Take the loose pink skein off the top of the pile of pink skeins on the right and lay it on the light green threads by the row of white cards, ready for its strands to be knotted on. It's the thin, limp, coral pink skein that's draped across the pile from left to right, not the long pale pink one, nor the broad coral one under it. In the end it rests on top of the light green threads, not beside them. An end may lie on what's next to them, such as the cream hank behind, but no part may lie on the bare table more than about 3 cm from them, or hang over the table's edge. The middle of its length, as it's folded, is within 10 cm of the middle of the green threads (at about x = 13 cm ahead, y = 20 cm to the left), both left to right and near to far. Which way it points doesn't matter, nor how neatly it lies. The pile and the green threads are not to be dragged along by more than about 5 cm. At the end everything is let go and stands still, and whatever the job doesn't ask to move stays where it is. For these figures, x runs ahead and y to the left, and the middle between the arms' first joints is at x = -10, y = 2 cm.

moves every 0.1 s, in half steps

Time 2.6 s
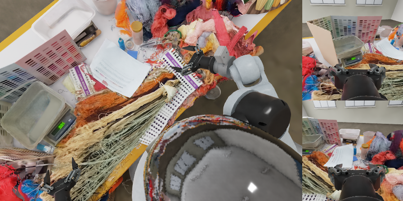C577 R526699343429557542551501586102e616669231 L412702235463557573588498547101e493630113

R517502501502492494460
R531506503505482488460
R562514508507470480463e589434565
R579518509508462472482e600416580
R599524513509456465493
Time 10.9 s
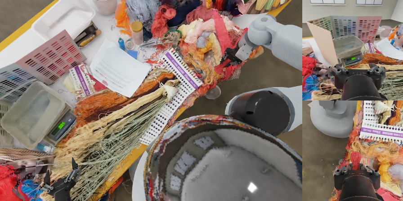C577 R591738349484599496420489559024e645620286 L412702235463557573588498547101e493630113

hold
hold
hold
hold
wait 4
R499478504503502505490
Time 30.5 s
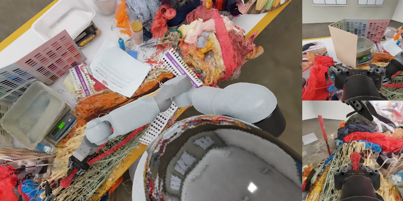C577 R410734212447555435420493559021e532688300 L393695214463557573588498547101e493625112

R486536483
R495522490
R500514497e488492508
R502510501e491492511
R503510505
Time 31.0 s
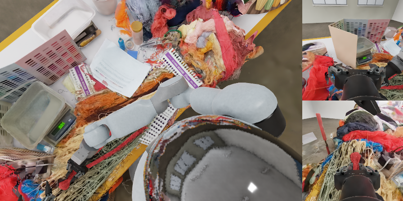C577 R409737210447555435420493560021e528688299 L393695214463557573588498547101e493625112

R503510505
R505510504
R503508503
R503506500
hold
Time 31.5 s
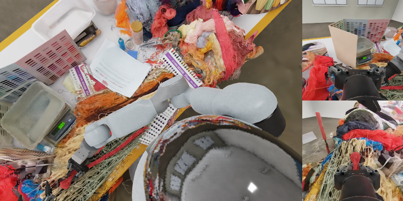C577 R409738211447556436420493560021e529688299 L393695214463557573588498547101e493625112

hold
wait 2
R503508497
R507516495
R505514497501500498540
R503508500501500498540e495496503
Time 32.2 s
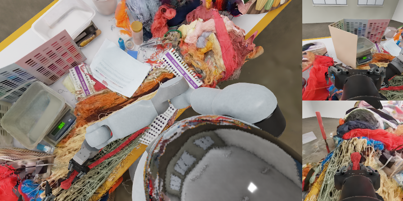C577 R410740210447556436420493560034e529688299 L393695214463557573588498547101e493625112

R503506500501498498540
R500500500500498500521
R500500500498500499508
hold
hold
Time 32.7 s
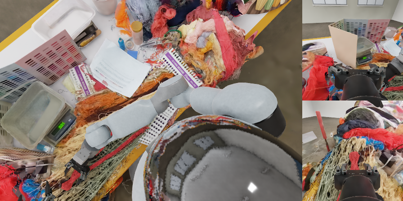C577 R410740210448556436420494560064e529687300 L393695214463557573588498547101e493625112

hold
hold
R509476508
R515454516
R517436520
R515432523
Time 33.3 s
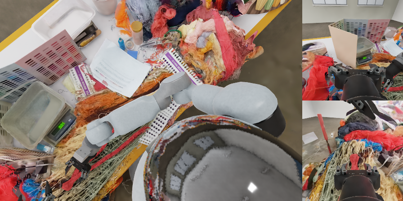C577 R413733213448557436420495560065e531686304 L393695214463557573588498547101e493625112

R515426539
R514418551e511470562
R508414565e510462569
R509414570
R509416570
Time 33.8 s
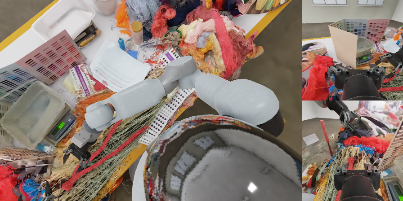C577 R417714227449556435420495560065e535680317 L393695214463557573588498547101e493625112

R509414570
R503446542e503468539
R498476514e498482521
hold
hold
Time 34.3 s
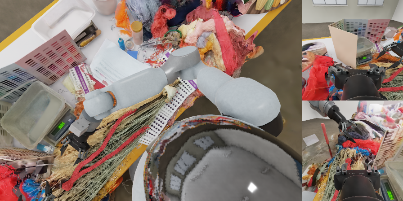C577 R418706234448556436420494560065e536675324 L393695214463557573588498547101e493625112

hold
hold
hold
hold
hold
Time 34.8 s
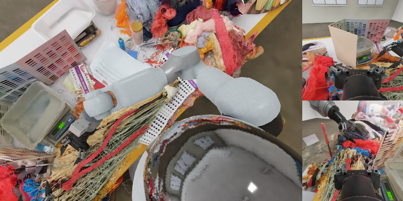C577 R418705234448556436420494560065e536675324 L393695214463557573588498547101e493625112

hold
hold
hold
hold
hold
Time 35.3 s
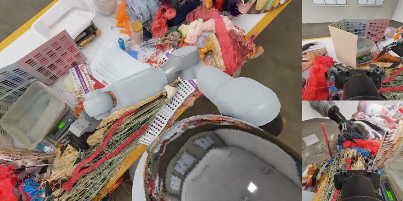C577 R418705234448556436420494560065e536675324 L393695214463557573588498547101e493625112

done
